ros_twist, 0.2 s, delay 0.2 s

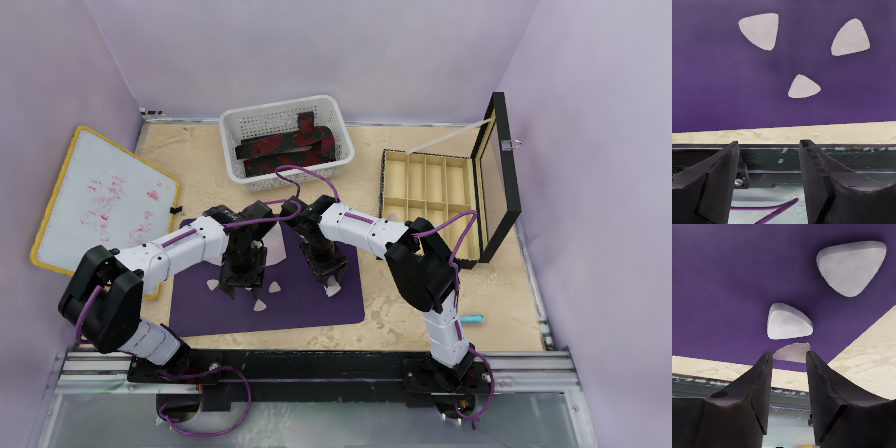R 214 -33 49, -1 -6 -100, 48 -88 5, 26. L 162 164 77, -1 1 -100, 2 -100 -1, 44. Camera -158 -18 990, 49 -2 -87, 3 -100 4

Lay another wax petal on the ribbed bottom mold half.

right_twist: {linear: {x: 0.144, y: -0.131, z: 0.008}, angular: {x: -0.01, y: 0.01, z: 0.72}}
right_gripper: {position: 0.020}
left_twist: {linear: {x: 0.004, y: -0.064, z: -0.070}, angular: {x: 0.01, y: 0.01, z: -0.50}}
left_gripper: {position: 0.044}
